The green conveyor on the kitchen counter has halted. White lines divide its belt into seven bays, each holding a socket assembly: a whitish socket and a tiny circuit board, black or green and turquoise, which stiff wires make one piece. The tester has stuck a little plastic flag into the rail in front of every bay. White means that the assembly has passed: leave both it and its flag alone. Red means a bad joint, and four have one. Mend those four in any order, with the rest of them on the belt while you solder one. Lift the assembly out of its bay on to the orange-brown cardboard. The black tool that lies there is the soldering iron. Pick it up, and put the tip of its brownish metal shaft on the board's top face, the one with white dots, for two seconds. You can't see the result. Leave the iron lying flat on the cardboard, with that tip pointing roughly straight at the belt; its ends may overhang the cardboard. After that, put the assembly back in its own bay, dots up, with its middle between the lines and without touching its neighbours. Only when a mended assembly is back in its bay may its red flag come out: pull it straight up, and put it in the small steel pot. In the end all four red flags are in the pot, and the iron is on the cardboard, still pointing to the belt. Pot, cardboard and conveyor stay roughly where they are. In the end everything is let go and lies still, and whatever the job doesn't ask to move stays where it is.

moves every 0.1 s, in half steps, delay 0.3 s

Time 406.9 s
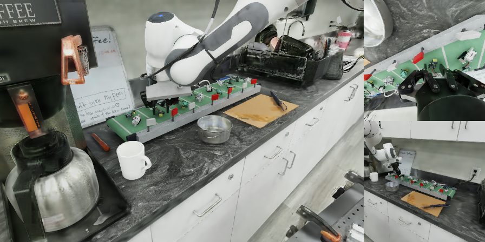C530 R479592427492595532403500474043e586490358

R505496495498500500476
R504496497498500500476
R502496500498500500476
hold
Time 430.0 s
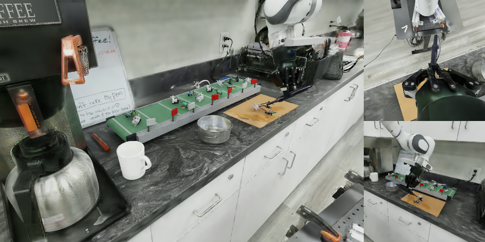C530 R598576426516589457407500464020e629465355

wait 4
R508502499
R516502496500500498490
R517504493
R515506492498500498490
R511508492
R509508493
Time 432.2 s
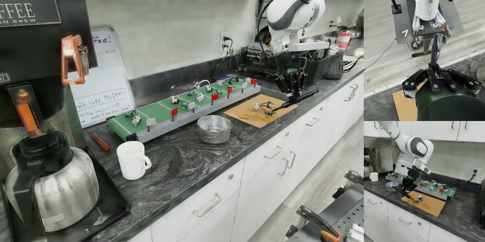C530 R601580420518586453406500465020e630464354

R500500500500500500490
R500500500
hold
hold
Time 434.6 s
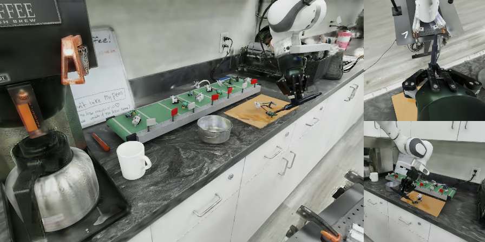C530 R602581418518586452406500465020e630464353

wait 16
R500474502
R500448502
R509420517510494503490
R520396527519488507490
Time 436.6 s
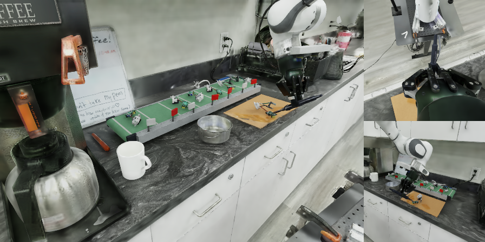C530 R602581417518586452406500465020e630464353

R535426562534482513490
R550466594547476519490
R562514618556472524490
R571550627556470526490
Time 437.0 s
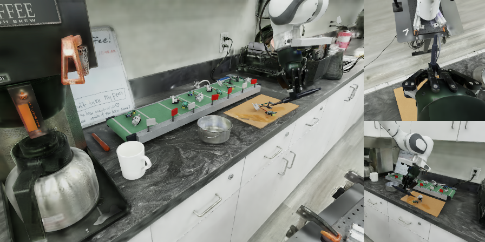C530 R601572426515592463409498459020e631462349

R569566629552470527490
R560570631550470527490
R544588619542474526490
R530606607536476523490
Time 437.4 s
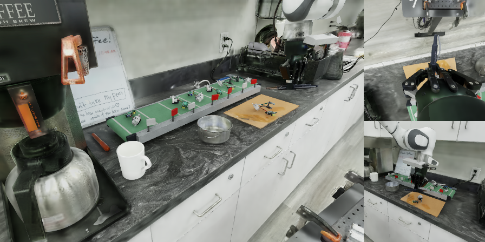C530 R609578448502600493416499446020e634462348

R518614568522484515490
R509612537512488510490
R500586514505492505490
R497558505503494504490
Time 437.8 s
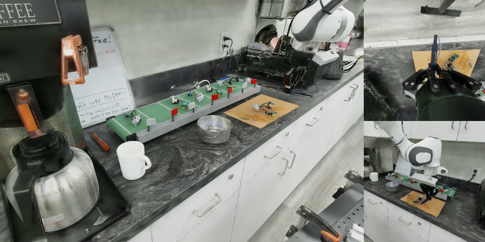C530 R614590462492599511421500438020e636465355

R496526501
R496504501
R498494500
R498490500
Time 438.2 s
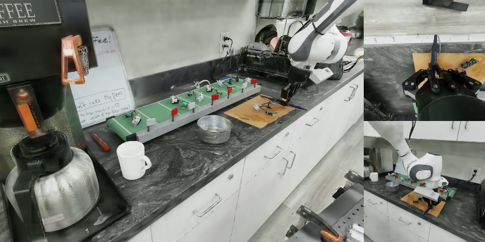C530 R614603464489599512423499436020e637469363

R498492498
R498492498
R498492498
R500492498
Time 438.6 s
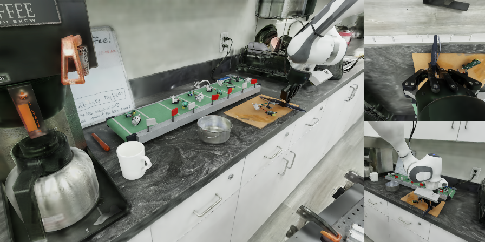C530 R614603464489599512423499436020e637470364

R500492498
R500494498
R499496496
R499498496
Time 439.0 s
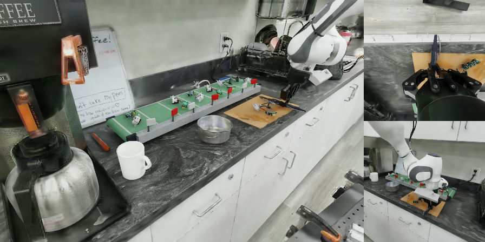C530 R614603465488599513424499435020e637470364

R501500494
R501500494
R501500494
R501500494
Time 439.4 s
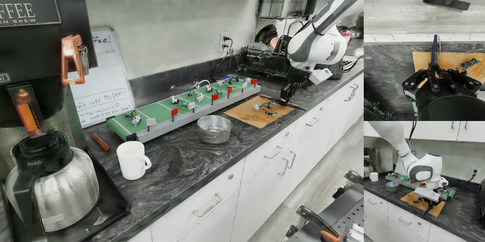C530 R614602465488598513424499435020e637469364

R501500496
R501500496
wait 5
R500500500500502500527
R500500500500502500527
R500500500500500500527
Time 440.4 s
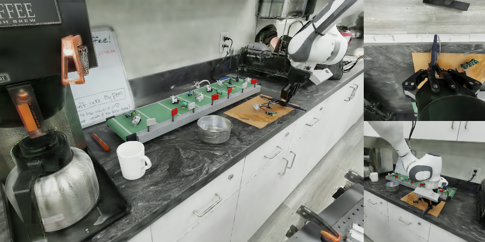C530 R614602464488599513424499435020e637469363

R500500500500500498518
R500502500500500498509
R500502500
R500478500
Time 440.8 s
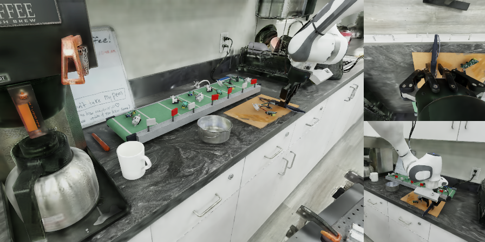C530 R614602464488599513424499435047e637469363

R500454500
R482422486502508502500
R464396473507516505500
R427416444514530510500
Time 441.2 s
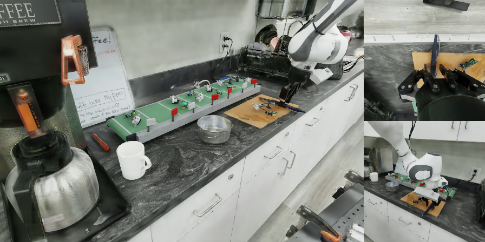C530 R614599464489599512424499435047e637467360

R398446414518540512500
R393480404520540511500
R402502409520538509500
R431508431515530508500
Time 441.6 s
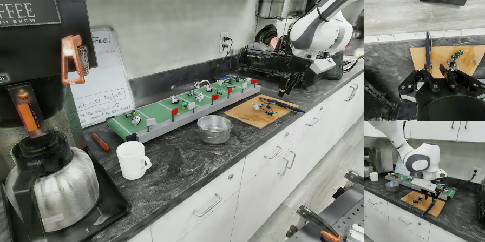C530 R604588458487597519416499446047e634463351

R455506454511522504500
R479502479508512501500
R490496497508508501500
R495496505506504501500
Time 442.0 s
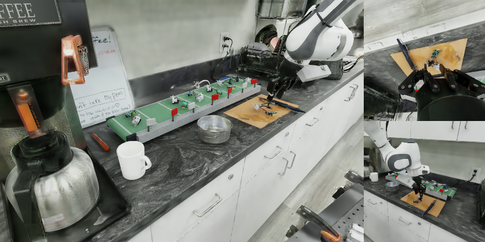C530 R593589447486596526410498457047e631460343

R495496509506502501500
R493496509
R493496509
R495498507
